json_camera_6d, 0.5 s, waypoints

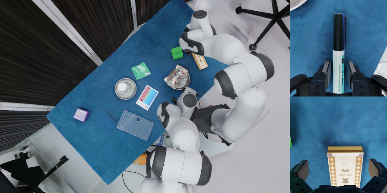R 316 -281 1487, 13 40 91, 91 -40 5, 85. L 219 53 1477, 1 10 99, 89 46 -6, 24. Camera 1496, 0 -10 -99
{"right": {"position": [0.316, -0.281, 1.487], "rotation": [-0.384, -0.825, 0.416, 0.914, -0.402, 0.045], "gripper": 0.085}, "left": {"position": [0.219, 0.053, 1.477], "rotation": [0.464, -0.882, 0.086, 0.886, 0.460, -0.055], "gripper": 0.024}}

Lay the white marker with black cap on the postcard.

{"right": {"position": [0.204, -0.302, 1.459], "rotation": [-0.252, -0.817, 0.518, 0.959, -0.281, 0.024], "gripper": 0.085}, "left": {"position": [0.218, 0.055, 1.472], "rotation": [0.464, -0.882, 0.087, 0.886, 0.460, -0.055], "gripper": 0.000}}
